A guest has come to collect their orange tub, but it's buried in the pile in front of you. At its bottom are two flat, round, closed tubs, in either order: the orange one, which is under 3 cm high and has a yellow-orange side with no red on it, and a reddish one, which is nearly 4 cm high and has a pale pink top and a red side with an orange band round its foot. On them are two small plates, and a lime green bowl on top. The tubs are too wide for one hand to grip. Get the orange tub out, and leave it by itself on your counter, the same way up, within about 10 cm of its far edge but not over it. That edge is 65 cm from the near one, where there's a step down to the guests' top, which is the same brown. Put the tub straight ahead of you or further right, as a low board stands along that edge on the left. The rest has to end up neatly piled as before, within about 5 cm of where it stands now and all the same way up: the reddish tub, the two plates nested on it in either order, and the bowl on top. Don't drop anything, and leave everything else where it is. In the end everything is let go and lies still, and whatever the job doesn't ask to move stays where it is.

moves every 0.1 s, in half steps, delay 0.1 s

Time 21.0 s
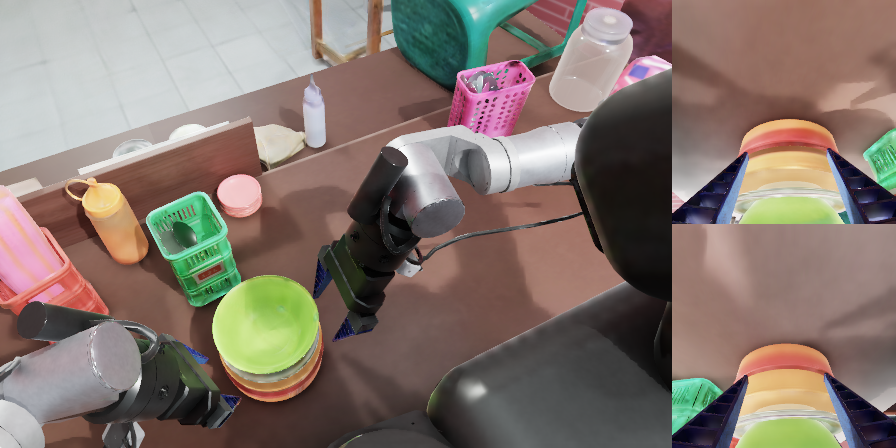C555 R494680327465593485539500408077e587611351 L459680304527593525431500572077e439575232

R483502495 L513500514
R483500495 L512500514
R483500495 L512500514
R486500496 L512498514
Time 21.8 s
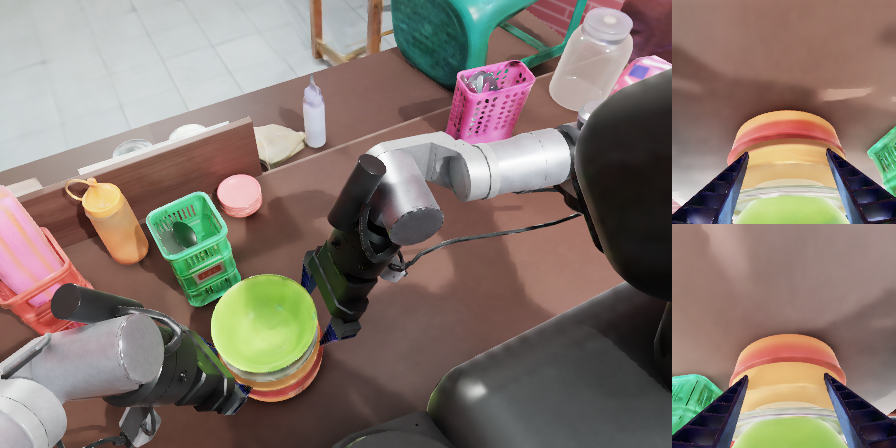C555 R489681326466593486539500408077e582611349 L462681308526593525431500572077e438576235

R492474492e496500498 L512474507
R492466492e496498500 L509466508
R491464492 L508466508
R491474492 L509478508
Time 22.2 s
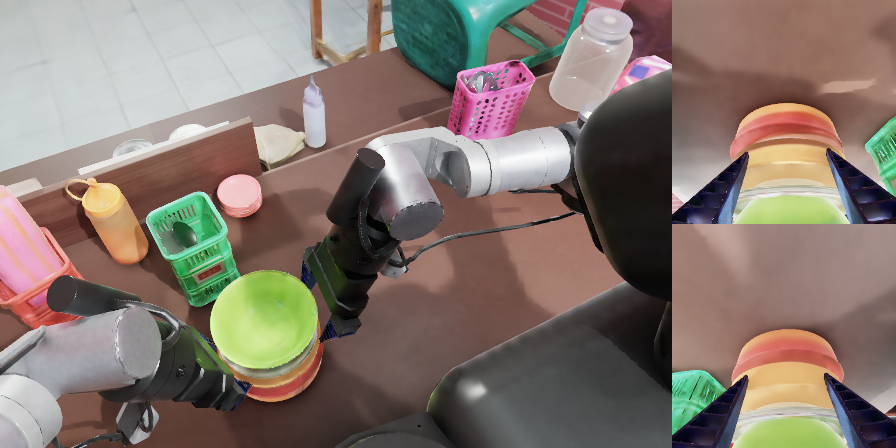C555 R490677326467593486539500408077e582611349 L462677308526593525431500572077e439574235

R492484494 L509488508
R492490492 L510492507
R492490492 L510492507
R492490492 L510492507
R492490492 L509494508
R492490494 L509494508
R492490494 L509494508
R492490494 L509494508
R492490494 L509494508
R492490494 L509494508
R492490494 L509494508
R492490494 L509494508
R499490502 L519494517
R509490508 L527494524
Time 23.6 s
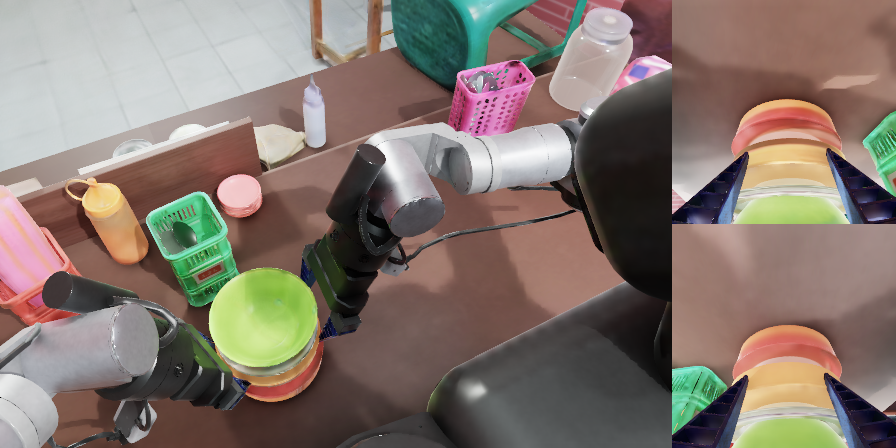C555 R490676326467593486539500408077e582610349 L462676308526593525431500572077e439574234

R514490513 L531494529503504497500
R512490512498500504500 L531494530503506497500
R512490512 L529494530
R512490512498500504500 L529492530
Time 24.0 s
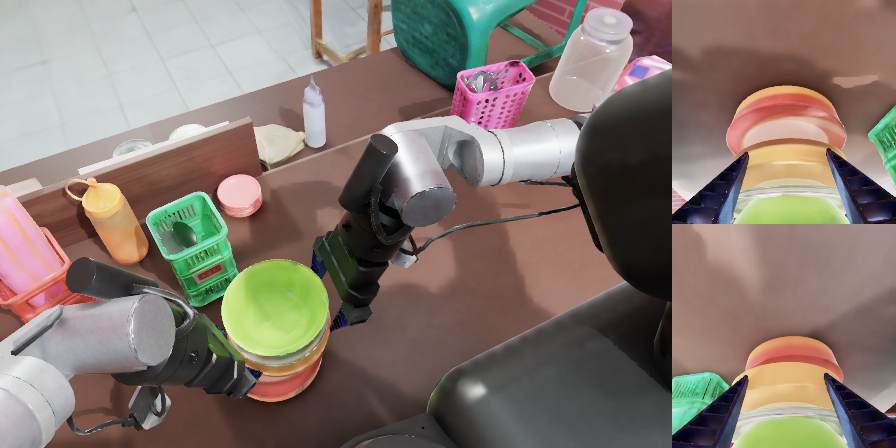C555 R494676330467593486538500408077e586610351 L466676312527593525432501573077e438575238

R509490510 L528494527
R509492510498500504500 L528494527
R511492509 L529494528503504499500
R513490510498502504500 L529494528
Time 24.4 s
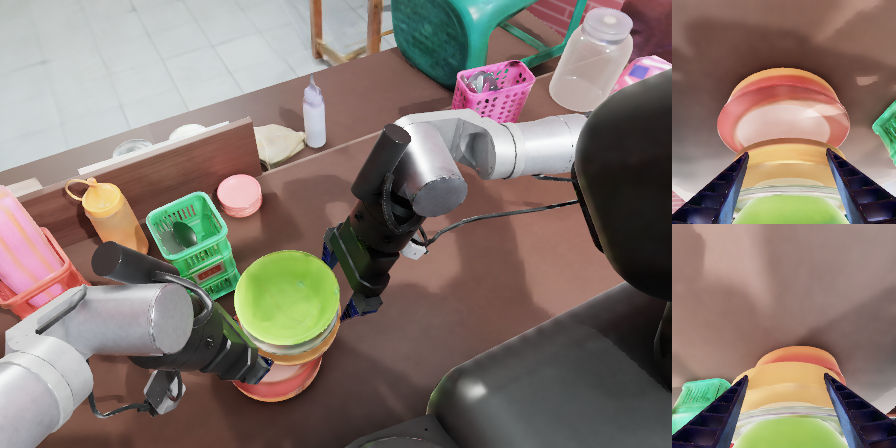C555 R498676334467593487537500407077e591610352 L470676316527593524432500573077e438577242

R511490511 L529494528
R511490511 L528494527503504499500
R510490513 L527494529
R502488505 L521494522
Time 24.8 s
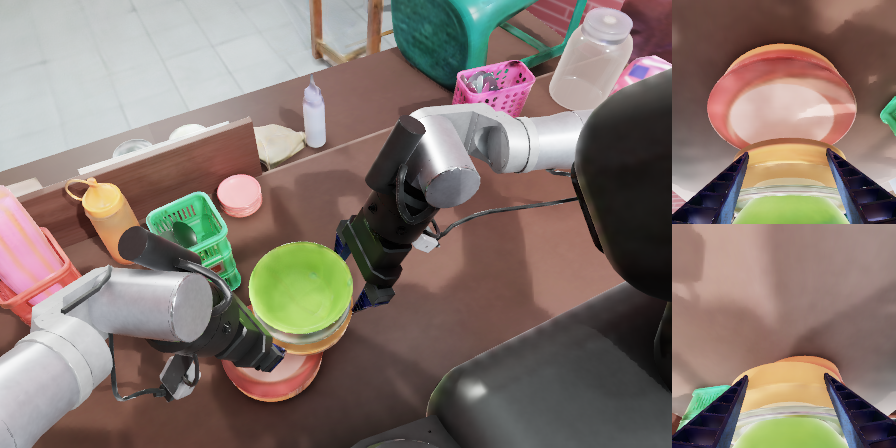C555 R503677338467594487536500407077e595609353 L474676320527593524433500574077e438578246

R502488505500500504500 L521494522
R508490508e518508499 L524494525501504498500
R510490513498502504500e522510499 L529492530
R512490514 L529492530
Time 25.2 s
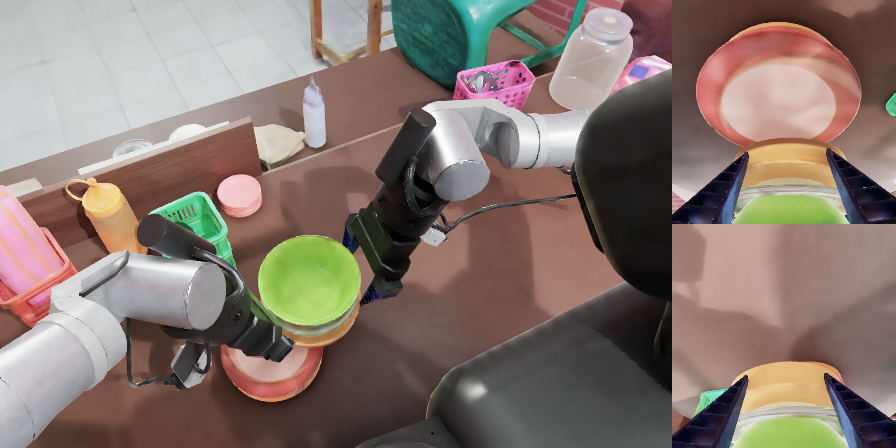C555 R506677341467594488535500406077e599610353 L477676324528593523434501575077e438579250

R512490514 L529492530
R512490514 L529494530503504499500
R504490506 L521494522
R502490505499500506500 L521494522
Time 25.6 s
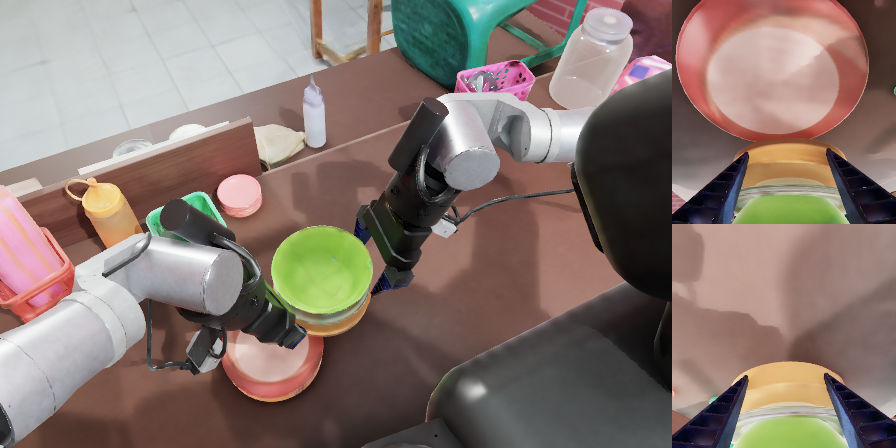C555 R510677345467594488534500406077e603610354 L482676328528593523435501576077e439580255

R507490509 L524494525
R510490513498502504500 L529492530
R510490513 L527492529503504499500
R510490513 L529494528
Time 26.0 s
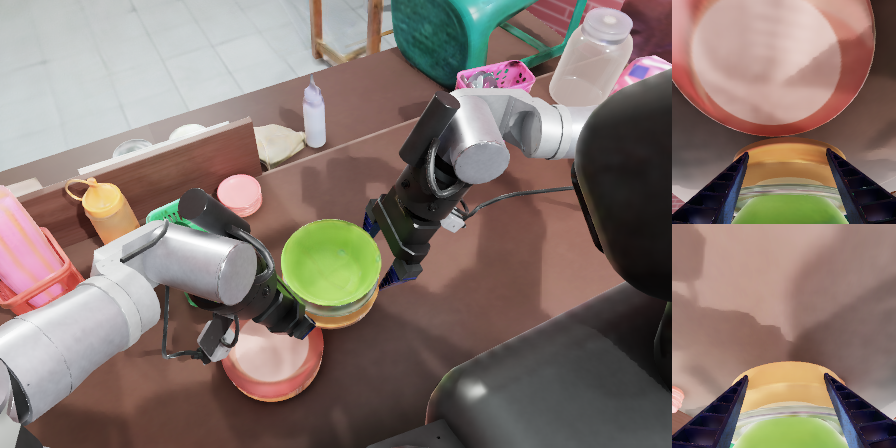C555 R514677348466594488533500406077e607609354 L485676332528593523436501576077e440581259

R512490514 L529494528
R503490508 L521492522
R503492508 L520492524
R506492511498502504500 L526492526503504499500
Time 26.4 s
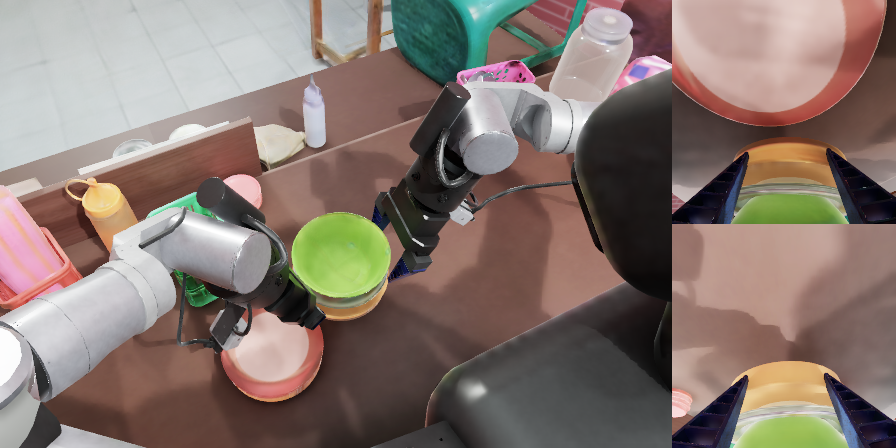C555 R518676352466593488533500406077e611609354 L489677335528593522436501577077e442583264

R512492514 L529492530
R509490515 L529492530
R509490515 L528492531
R509492515500502504500 L528492531503504499500
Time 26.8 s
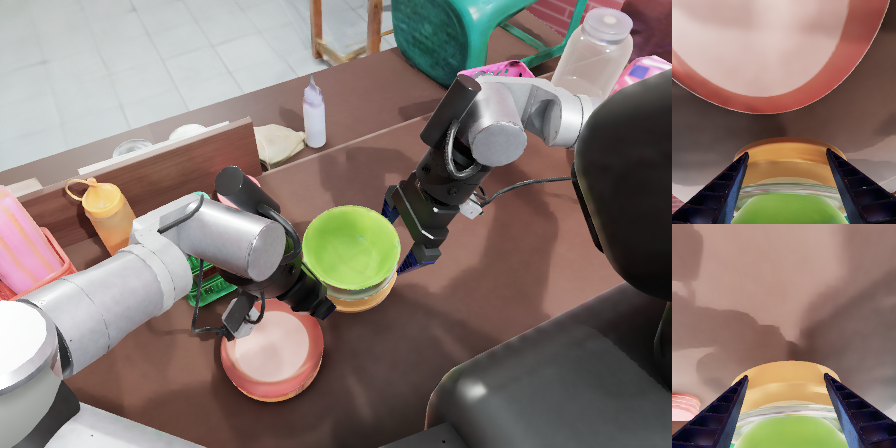C555 R522677355467594489532500405077e614608354 L493677339528593522437501578077e443583269

R503492508e513508495 L520490524
R503490508 L523490523
R508492512 L527492524
R512492514498502504500 L531492530
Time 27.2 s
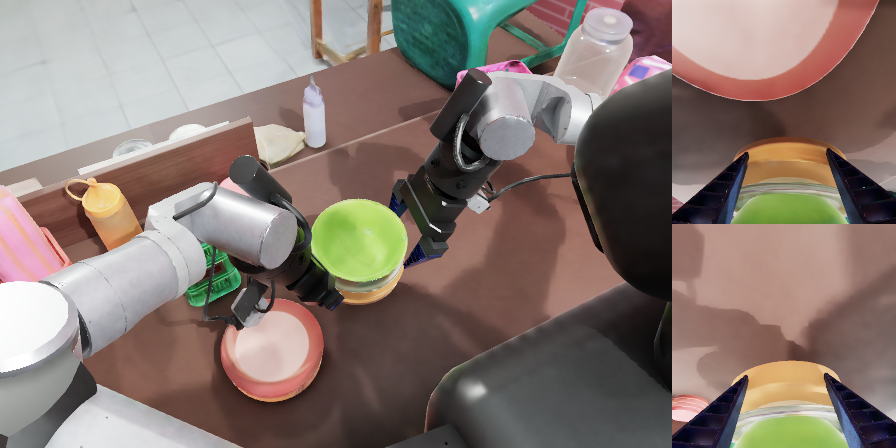C555 R525677358466594490531500405077e617609353 L496677343528594522438501578077e445584273

R512492514 L529492530503504497500
R509492515 L529492530
R510492517 L529490530
R504494510 L523490523
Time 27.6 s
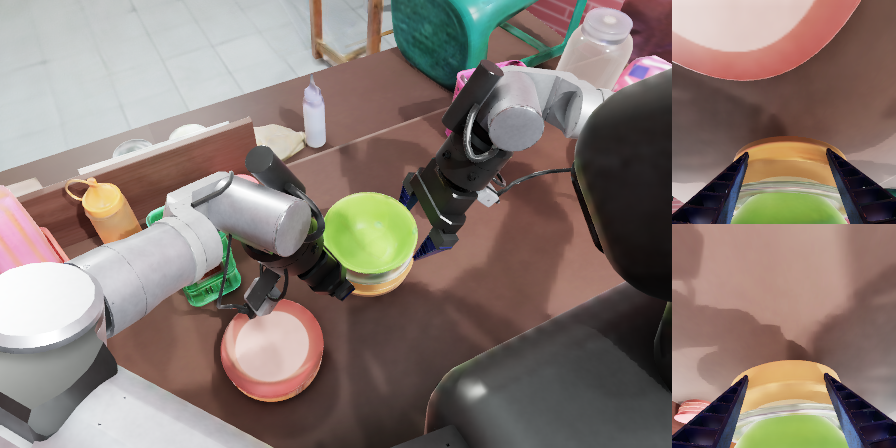C555 R529677362466593490530500404077e620608353 L500677347529593521439501579077e448586277

R501502507 L519498521
R501510507498502504500 L521508522503502499500
R503514508 L523514523
R503514508 L523516523
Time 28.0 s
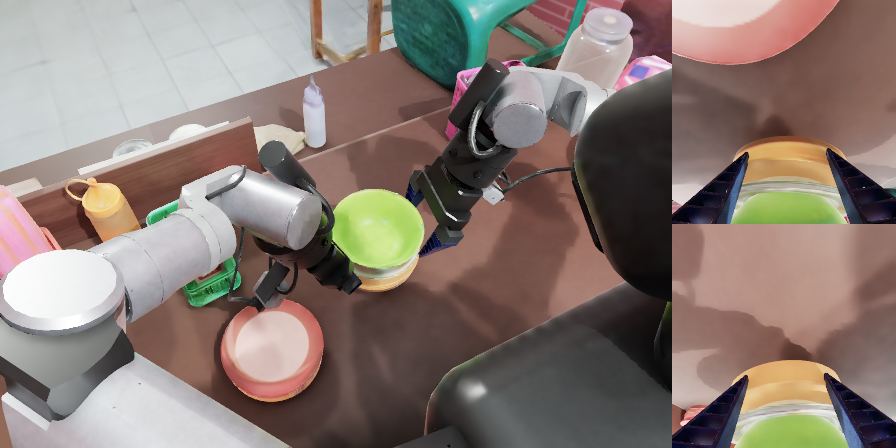C555 R532680365466593490528500404077e622609352 L503680350528594521440500580077e450587281

R498508504 L519508517
R494510498 L513510510
R491518496 L509516508
R490524493 L510524507
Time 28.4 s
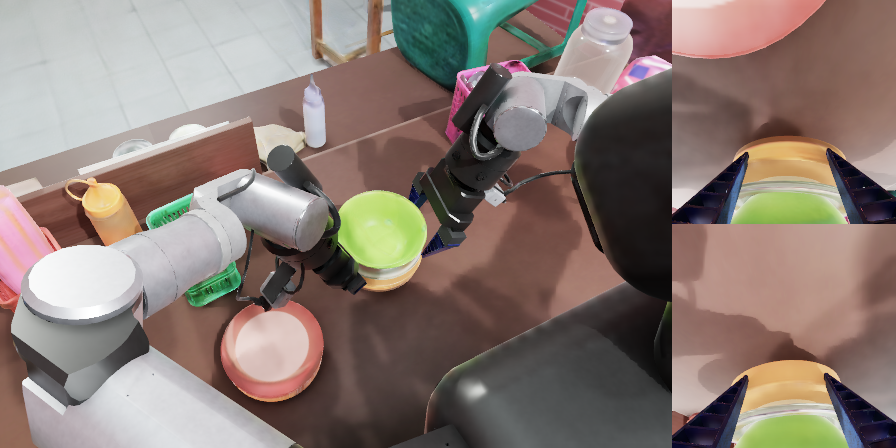C555 R534683366466593490528500404077e622610351 L504683351529593521440500580077e452590283

R489514495 L508514508
R490514493 L508512508
R487520495 L508518508
R490514493 L508512506
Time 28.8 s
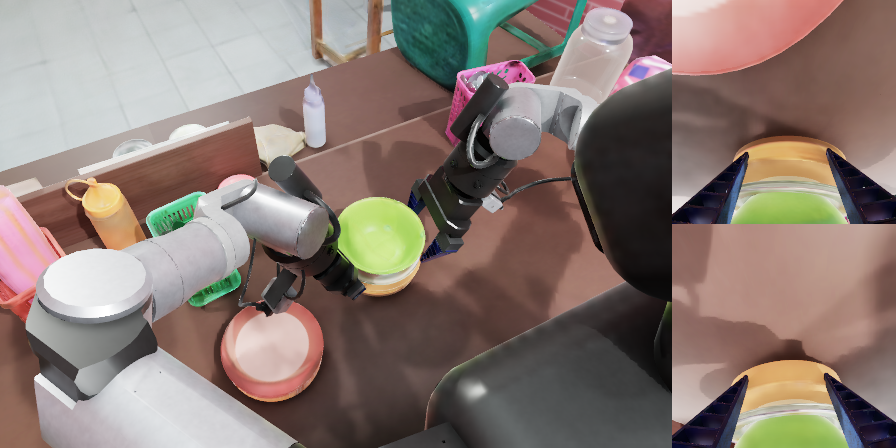C555 R534688366466593490528500404077e622612351 L504688351529593521440500580077e453592284

R490508493 L508506508
R489508495 L509508508
R495506496498498504507 L504504502503502497508
R502500494498500504507 L497500497503502497508
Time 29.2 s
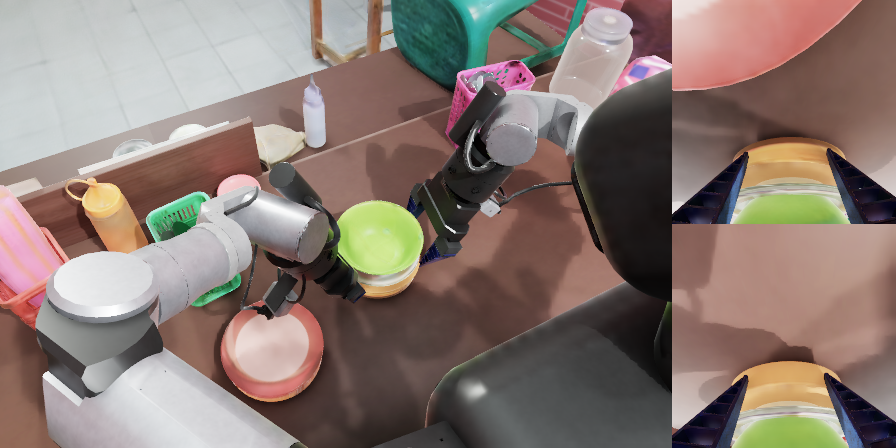C555 R534690367465593490528500404079e622613350 L504690352529593522440500580079e453594284

R510496498499500502514 L493496491501502498514
R517496505500500500511 L487496490500500500510
R518486508500500500511 L483488488500500500511
R519478506500500500507 L483480488500500500507
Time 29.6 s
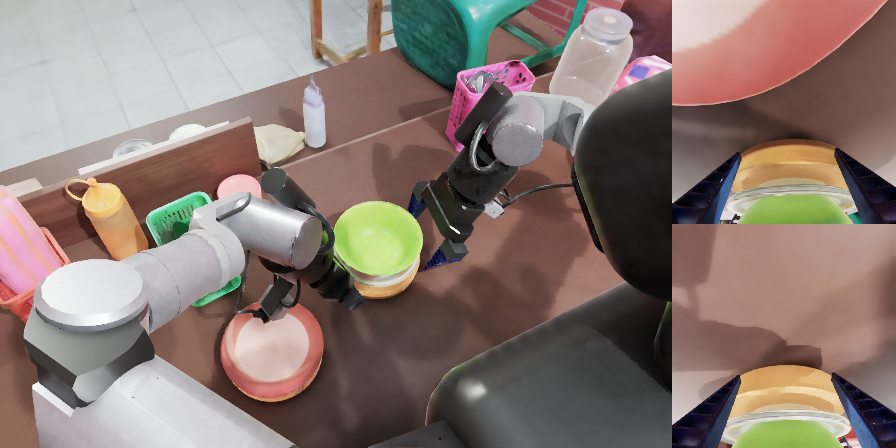C555 R536690367464593489528500404094e624613350 L502689350530593522441500580094e451593282

R517478505e517496496 L484478491
R516478504e515498496 L487476495
R516474504 L487474495
R517472507 L488472493
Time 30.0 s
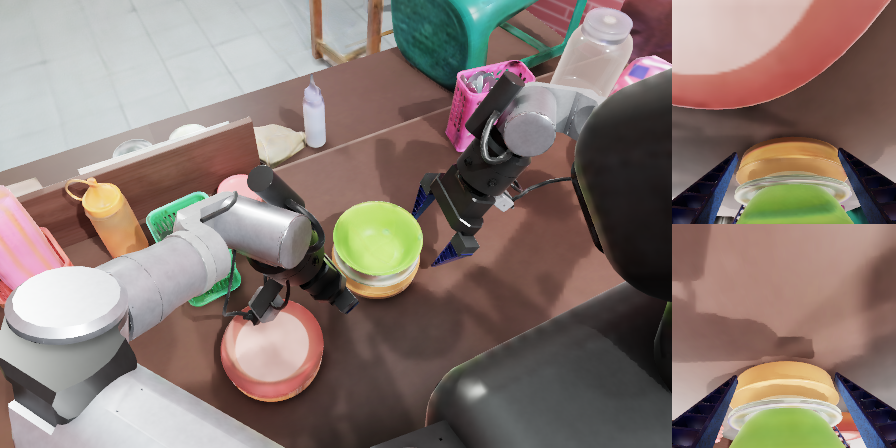C555 R539686367464593489528500404099e627612349 L499686348530593522441500580099e449591279

R517474507 L488472493
R516474504 L488472493
R516474504 L487472495
R509484504 L493482497
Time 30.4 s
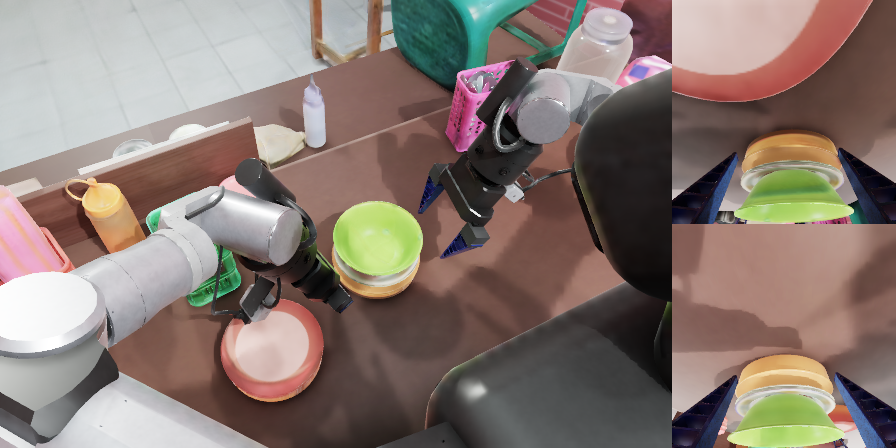C555 R542680368464593489528500404099e630609349 L497680346530593522441500580099e447588276

R503492503 L497492501
hold
L497496501
L497496501
L499498502
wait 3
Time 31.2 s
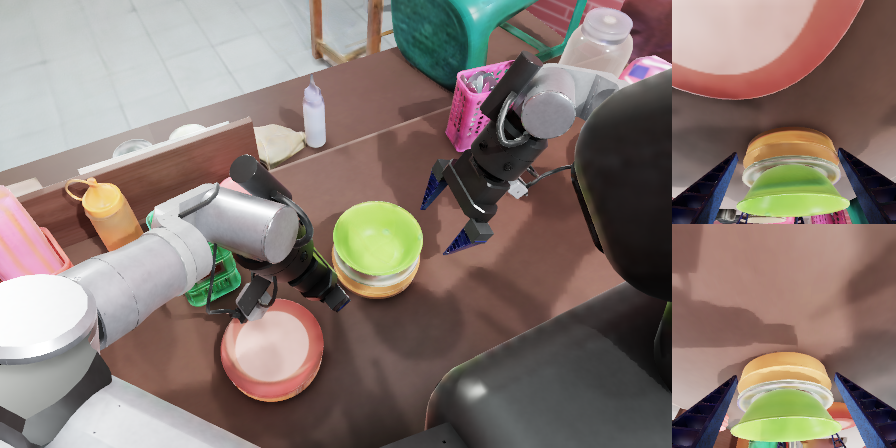C555 R543679369464593489528500404099e630608349 L496679346530593522441500580099e447587275

R492506499500500500493 L508506508500500500493
R482514497500500500493 L513514514500500500493
R481516494 L510514513
R481516494500500500484 L510514513500498500484
R477516497500500500484 L513516514500498500484
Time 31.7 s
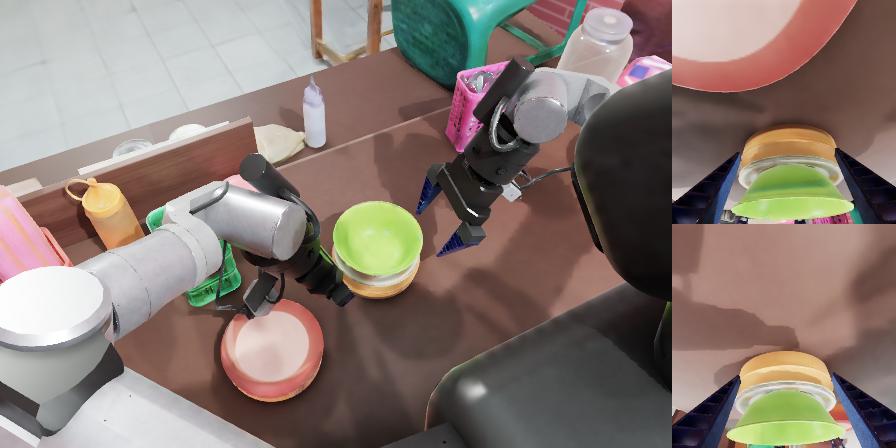C555 R540681368464593490529500404090e628610350 L499681348530593522441500581090e448588278

R475518493500500500491 L518518514500500500491
R476516496 L515518515
R484512496 L508514508
R484506497 L508508508
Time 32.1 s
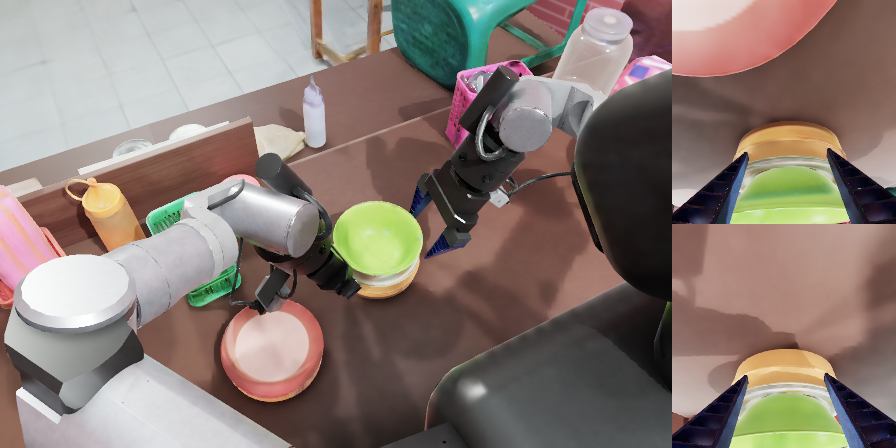C555 R536684367464593490529501404078e624612350 L503684351531592523441500581078e451590281

R480504496 L512506512
R479504493 L512504512
R483504495 L509502510
R484504496 L509502508
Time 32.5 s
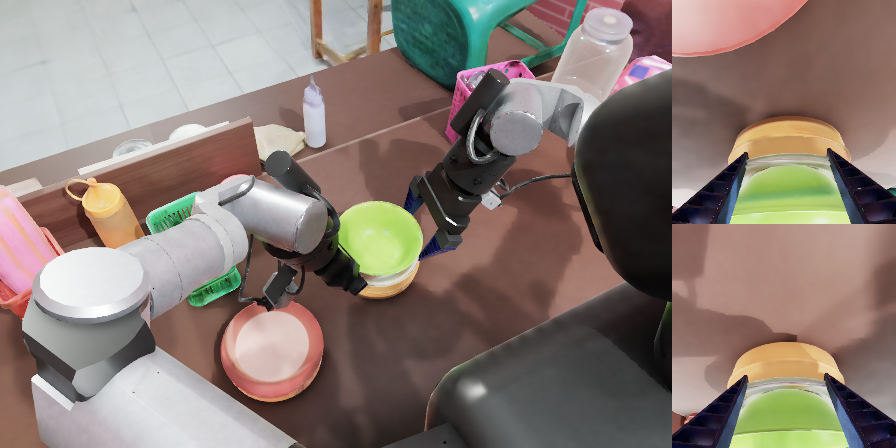C555 R532684366464593490529501404078e622612351 L505685353531593522441500581078e452591284

R485502494 L511500509
R488492493 L510490507
R489484491 L511480505
R489474491 L511470505
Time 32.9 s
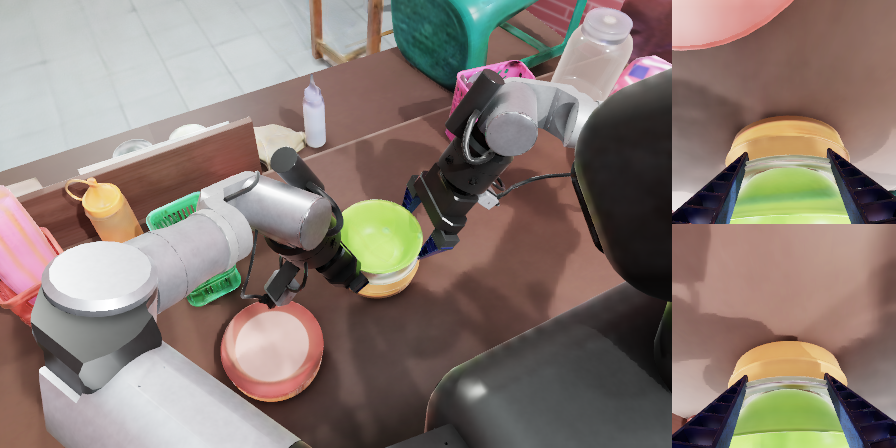C555 R531684367465593491528501404078e620612351 L505684354529593522440500580078e453591285

R488466493 L511464505
R488476493 L511474505
R488480493 L511478505
R489476491 L512476503
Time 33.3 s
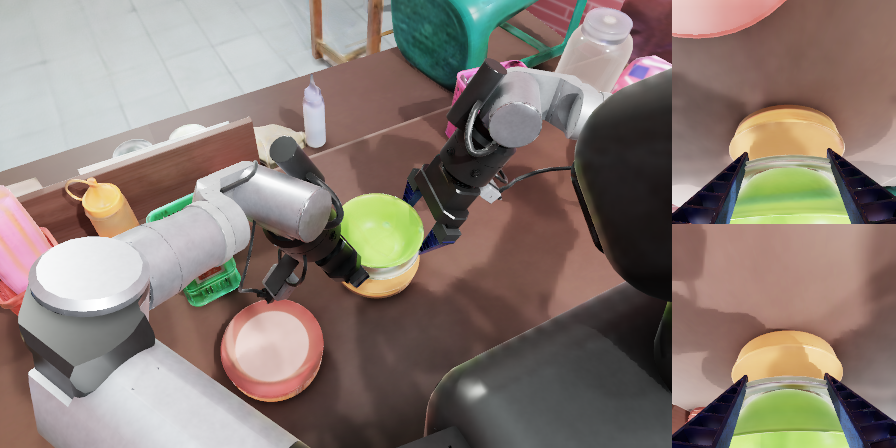C555 R531680367466593490528501404078e620610352 L505680354529593522440500580078e453588284

R490480493 L511478505
R488490493 L511488505
R489494491 L511494505
R489494491 L511494505
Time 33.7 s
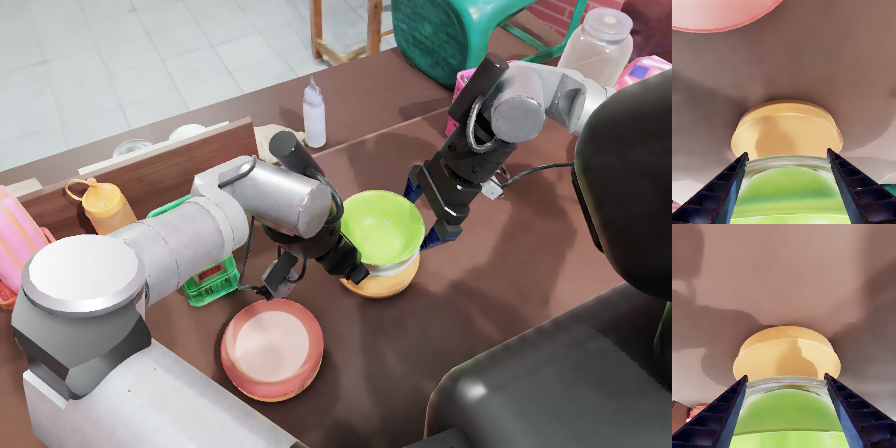C555 R531678367466593491528501404078e620609352 L505678354529593522440500580078e452587283

R489494491 L511494505
R489494491 L511494505
R488496493 L511494505
R488496493 L511494505
R488496493 L511494505
R488496493 L511494505
R488496493 L511494505
R488496493 L511494505
R488496493 L511494505
R482496486 L503494497
R474496478 L496494490
R469496471 L492496483501498498500
R467496471 L491496481
R467496471498496504500 L489496480
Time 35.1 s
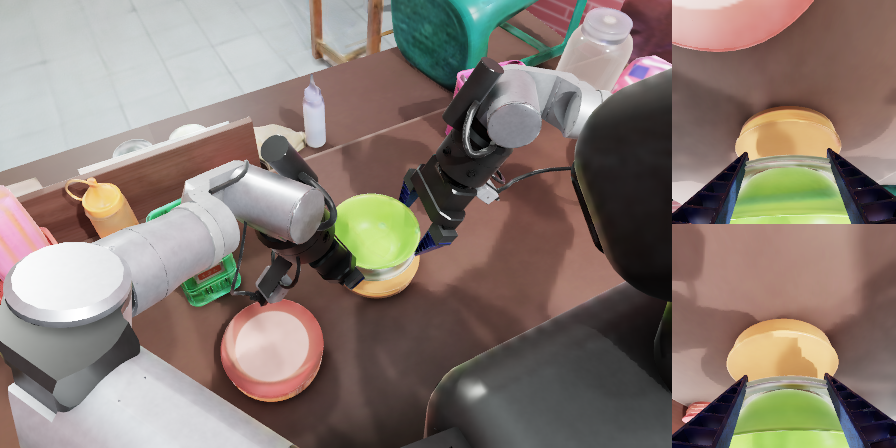C555 R529678364466593491528501404078e619610352 L502678351529593522440500580078e450586281

R468496469498494504500 L489498480
R473496476 L497498486501500498500
R473496476 L497498486
R471496472 L494496484502498496500
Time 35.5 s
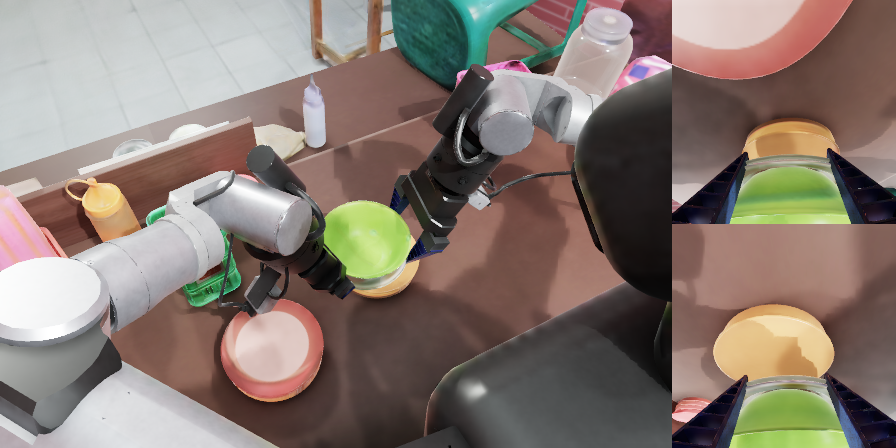C555 R525678360465593490529500404078e616611352 L499677347528593522439500579078e447585277

R468496469 L491498481
R468496469498496504500 L491498481
R468496469 L490498478
R469496470 L493498482501498498500
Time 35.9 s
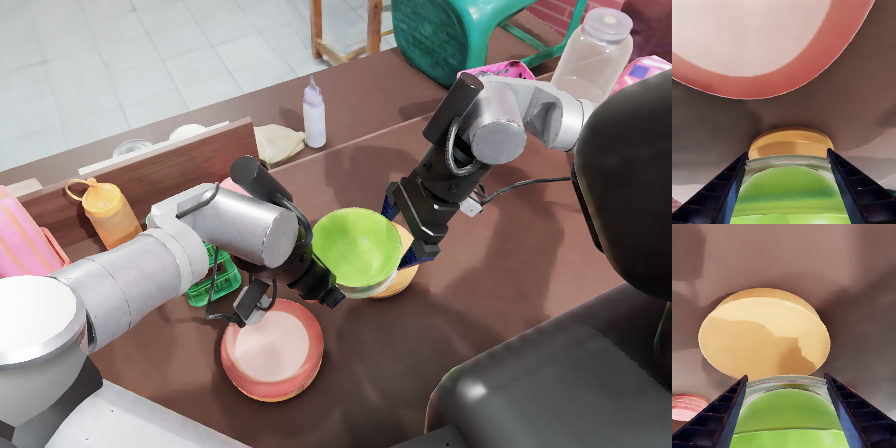C555 R521678357465593490530501405078e613611353 L495678343529593523438500578078e445584273

R469496470499496502500 L493498482
R469496470 L491496481
R468496469498496504500 L491498481
R468496469 L492498479
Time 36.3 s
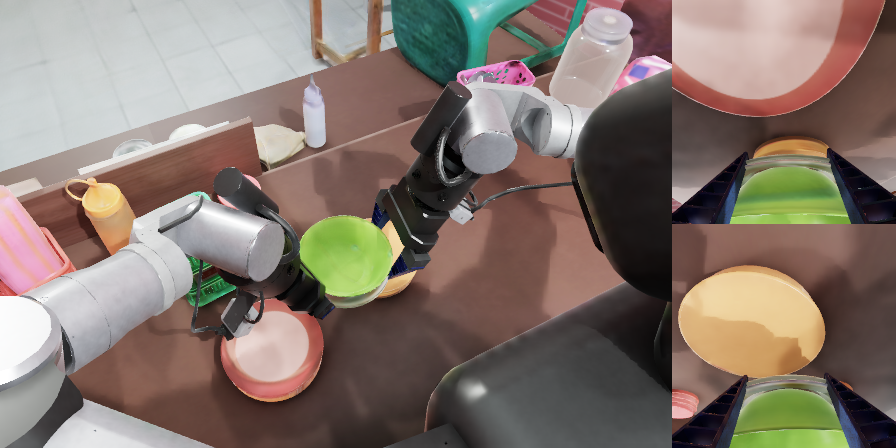C555 R517678353466593489531501405078e610612353 L491678339528593523437500578078e443583268

R468496469499496502500 L492498479501498498500
R469496470 L493498482
R471496470498496504500e476516494 L493498482
R469496470497496503500e475516492 L493496482
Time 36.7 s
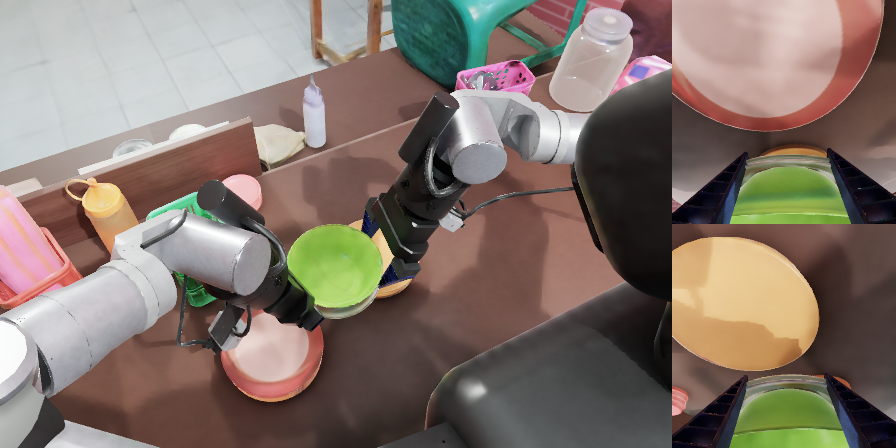C555 R512678348466593489532501405078e605613352 L487678334527593523436500577078e441582263

R468496469 L491498481502498496500
R467494471 L490496483
R468496469498496504500 L491496481
R471496470 L494496482
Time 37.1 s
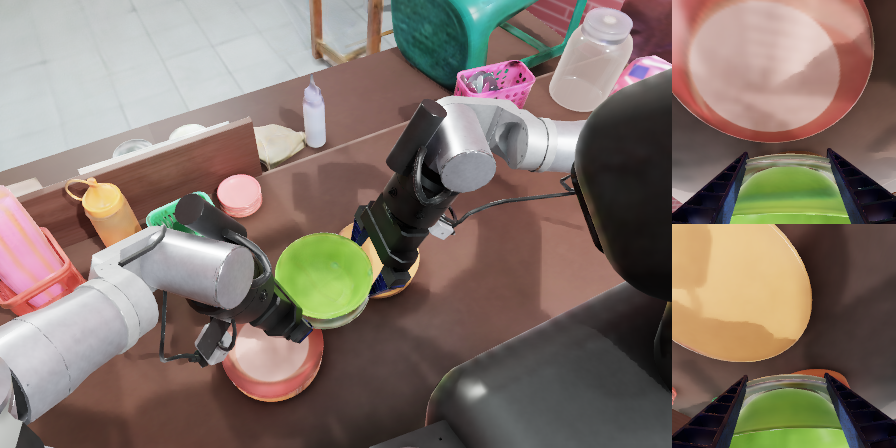C555 R508678345466593488533500406078e602615351 L483678330528593523435500576078e440581258

R471496470 L494498482503498499500
R469496470 L493498482
R468496469499496502500 L491498481
R468496469 L491498481
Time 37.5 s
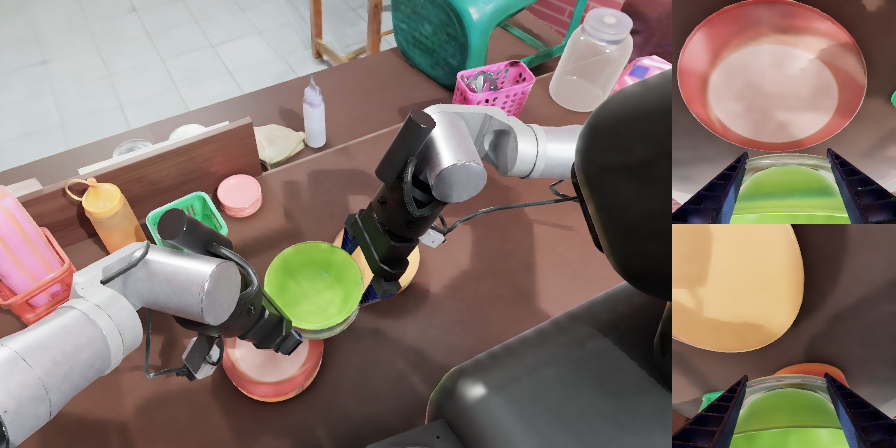C555 R504678340466593488535500406078e597616351 L478678325527593524434499575078e439579253

R468496469 L491498481502498496500
R471496470498496504500 L494498482
R471496470 L494496484
R469496470 L492496483
